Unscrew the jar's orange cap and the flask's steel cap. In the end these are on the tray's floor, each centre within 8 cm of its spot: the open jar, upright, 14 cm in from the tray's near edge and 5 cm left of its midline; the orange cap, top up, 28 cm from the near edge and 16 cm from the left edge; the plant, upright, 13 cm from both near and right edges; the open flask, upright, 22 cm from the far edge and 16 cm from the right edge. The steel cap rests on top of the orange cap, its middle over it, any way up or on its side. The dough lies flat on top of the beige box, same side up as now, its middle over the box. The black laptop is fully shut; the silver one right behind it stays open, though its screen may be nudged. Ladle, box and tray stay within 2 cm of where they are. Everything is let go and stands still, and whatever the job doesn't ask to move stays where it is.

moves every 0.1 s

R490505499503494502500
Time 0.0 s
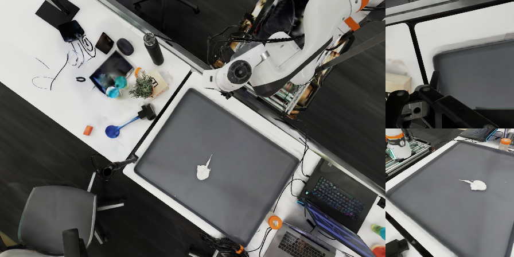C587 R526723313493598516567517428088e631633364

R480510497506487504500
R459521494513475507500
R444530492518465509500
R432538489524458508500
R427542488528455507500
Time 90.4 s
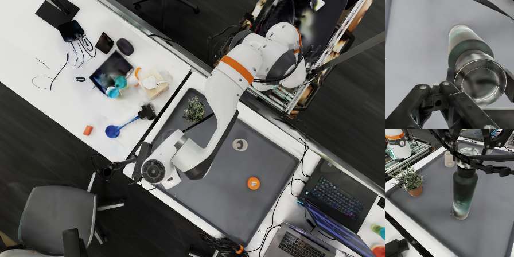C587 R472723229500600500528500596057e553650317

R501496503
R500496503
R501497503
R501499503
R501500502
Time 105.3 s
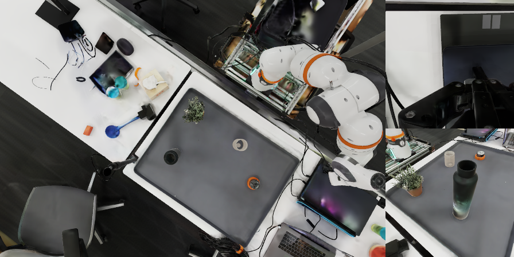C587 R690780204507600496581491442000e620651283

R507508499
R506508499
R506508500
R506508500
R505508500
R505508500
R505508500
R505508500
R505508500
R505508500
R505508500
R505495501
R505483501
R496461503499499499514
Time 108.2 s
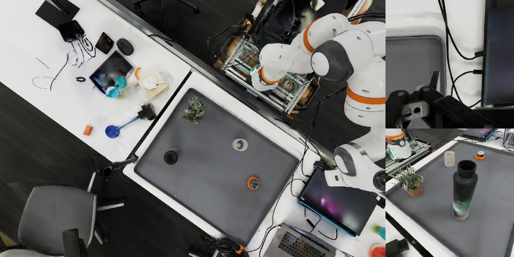C587 R662745211509599493580489442088e611630314

R496497511501497500500
R497497508
R498497504
hold
hold
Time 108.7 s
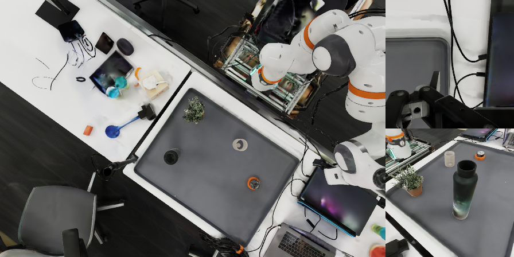C587 R661744213509599494582489443088e612629317

hold
R501501499
R501501499
R501501499
R501501499
R501501499
R501501499
R501501499
R501501498
R501501498
R501501498
R501501498
R501501498
R501500498
R501499498
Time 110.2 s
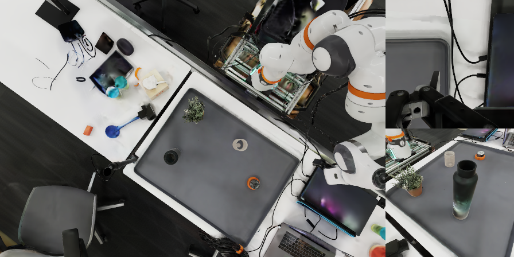C587 R661745214509599495582490443088e612629317

R501499498
R501499498
R501499498
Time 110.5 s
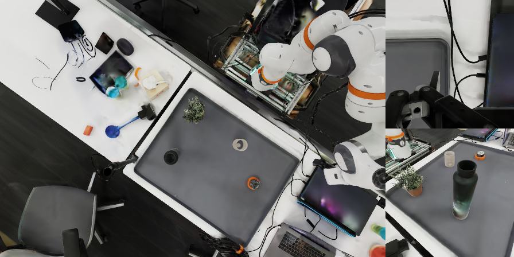C587 R661745214509599495582489443088e612629317

done
